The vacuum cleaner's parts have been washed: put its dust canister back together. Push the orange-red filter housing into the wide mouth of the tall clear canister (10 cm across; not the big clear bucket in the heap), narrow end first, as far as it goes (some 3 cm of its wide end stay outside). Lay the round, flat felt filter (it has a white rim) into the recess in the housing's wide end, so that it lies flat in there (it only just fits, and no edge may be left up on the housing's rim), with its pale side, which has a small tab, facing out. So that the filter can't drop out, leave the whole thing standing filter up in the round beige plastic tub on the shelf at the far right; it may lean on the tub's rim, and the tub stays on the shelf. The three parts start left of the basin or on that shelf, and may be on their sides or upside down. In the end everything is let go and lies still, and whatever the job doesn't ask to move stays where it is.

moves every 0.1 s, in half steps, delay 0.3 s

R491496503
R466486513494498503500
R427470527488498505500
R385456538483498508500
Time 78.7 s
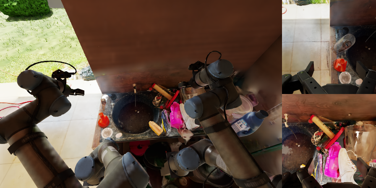C551 R571638372495588548600500510087 L393638356496588547600501507088

R349448540478498509500
R316446537474496508500
R290448526470496506500
R270454512469498502500
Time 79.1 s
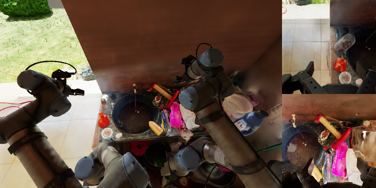C551 R553631377491591540599505511087 L393638356496588547600501507088

R260464491469500499500
R256476470470500495500
R264486449472500491500
R283494434475500488500
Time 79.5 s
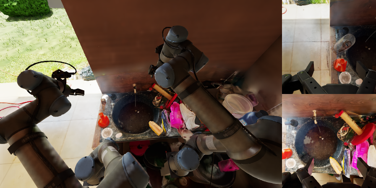C551 R512623380489597521599509511087 L393638356496588547600501507088

R310502425481502488500
R344508426485502490500
R383510436489502491500
R429506459493500493500
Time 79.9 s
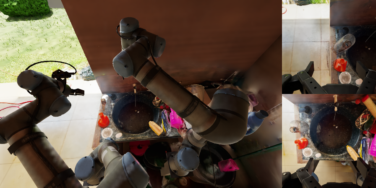C551 R472621370495600505599504510087 L393638356496588547600501507088

R470504482
R493500496
hold
hold
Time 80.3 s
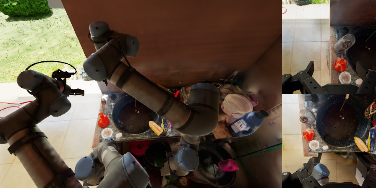C551 R456622361500600500600500509087 L393638356496588547600501507088

hold
L501510504499498493500
L505538517494492476500
L513578534486484450500
L522612547479472424500
L533632554471462404500
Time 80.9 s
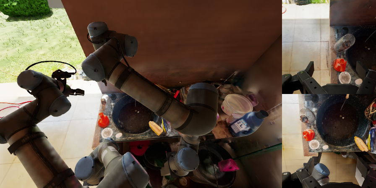C551 R456622361500600500600500509087 L394640357499589546600497508088

L542636557461450391500
L546632558450442382500
L543620558439436376500
L535608558432432374500
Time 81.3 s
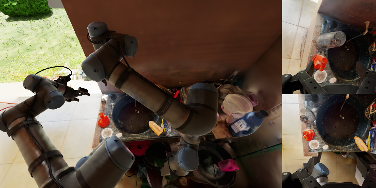C551 R456622361500600500600500509087 L399662366540585535579449534088

L523594557426434380500
L511584556426438388500
L500576552430446401500
L491566544436454417500
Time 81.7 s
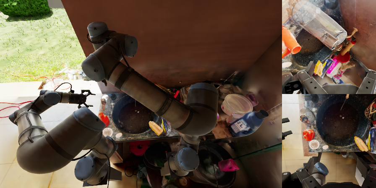C551 R456622361500600500600500509087 L406683377581549534505438578088

L489554535450468437500
L492536521469480461500
L495516510486492483500
L499504501496498496500
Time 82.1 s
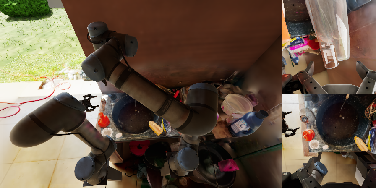C551 R456622361500600500600500509087 L405695385587517546456486589088

hold
hold
hold
L526510517
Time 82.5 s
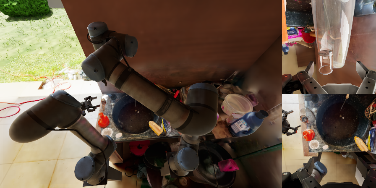C551 R456622361500600500600500509087 L405697386587513548452494588088

L580524545500498503500
L604528553
L571516532
L521504508
L500498500
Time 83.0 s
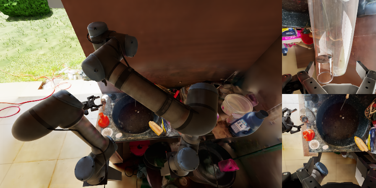C551 R456622361500600500600500509087 L416701392586514549451494587088

hold
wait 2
L500500500500500500460
L500500500500500500460
L500500500500500500460
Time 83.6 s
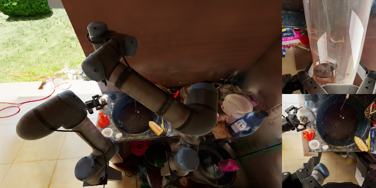C551 R456622361500600500600500509087 L419701394586514549451494587088

L500500500500500500460
L500500500500502500460
L500500500500500500460
L500488500
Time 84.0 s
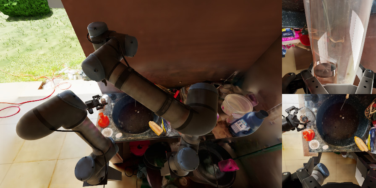C551 R456622361500600500600500509087 L419701394586514549451494587080

L503478500
L500470500
L499482501
L499492501
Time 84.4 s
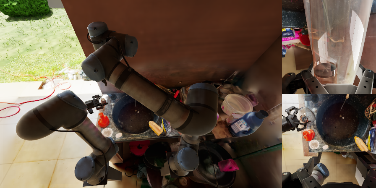C551 R456622361500600500600500509087 L419699393586514549451494587080

hold
hold
hold
L499488499500504500490
